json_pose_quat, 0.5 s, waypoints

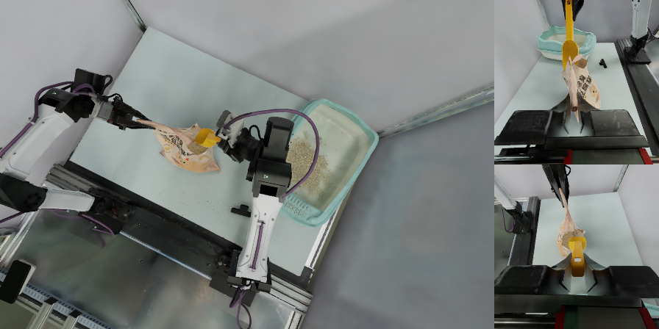R 405 -55 326, 3 93 -37, 100 -5 -4, 21. L 362 188 252, 17 -98 -11, -98 -16 -8, 11. Camera 313 -176 907, 11 4 -99, 44 -90 1
{"right": {"position": [0.405, -0.055, 0.326], "rotation": [0.399, -0.607, -0.561, -0.396], "gripper": 0.021}, "left": {"position": [0.362, 0.188, 0.252], "rotation": [0.409, 0.549, -0.505, 0.526], "gripper": 0.011}}

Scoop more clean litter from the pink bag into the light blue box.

{"right": {"position": [0.406, -0.033, 0.275], "rotation": [0.470, -0.647, -0.484, -0.355], "gripper": 0.000}, "left": {"position": [0.360, 0.184, 0.253], "rotation": [0.395, 0.543, -0.521, 0.527], "gripper": 0.000}}
